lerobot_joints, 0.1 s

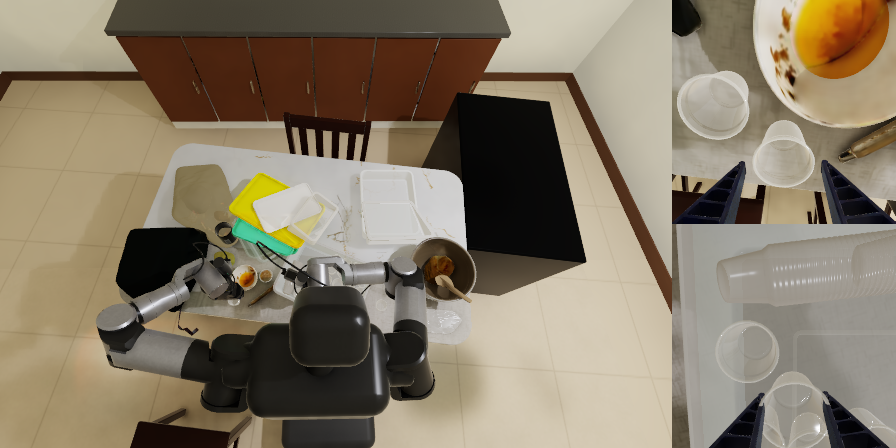R joints -68 -25 68 -111 -55 87 -61, 271 54 62, 11 23 -97, 92 -40 1, 40. L joints -40 95 -61 -123 78 61 42, 239 353 54, 0 1 -100, 4 -100 -1, 54. Camera 5 -23 1271, 41 -3 -91, -2 -100 2
{"right_j1.pos": -68.1, "right_j2.pos": -24.9, "right_j3.pos": 67.7, "right_j4.pos": -110.6, "right_j5.pos": -55.5, "right_j6.pos": 86.9, "right_j7.pos": -61.2, "right_grip.pos": 39, "left_j1.pos": -40.3, "left_j2.pos": 95.1, "left_j3.pos": -60.8, "left_j4.pos": -123.2, "left_j5.pos": 77.7, "left_j6.pos": 61.0, "left_j7.pos": 42.1, "left_grip.pos": 52}

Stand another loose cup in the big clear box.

{"right_j1.pos": -66.6, "right_j2.pos": -24.5, "right_j3.pos": 69.5, "right_j4.pos": -108.8, "right_j5.pos": -53.6, "right_j6.pos": 84.7, "right_j7.pos": -62.1, "right_grip.pos": 37, "left_j1.pos": -39.5, "left_j2.pos": 92.9, "left_j3.pos": -61.8, "left_j4.pos": -121.4, "left_j5.pos": 76.2, "left_j6.pos": 60.5, "left_j7.pos": 42.2, "left_grip.pos": 47}
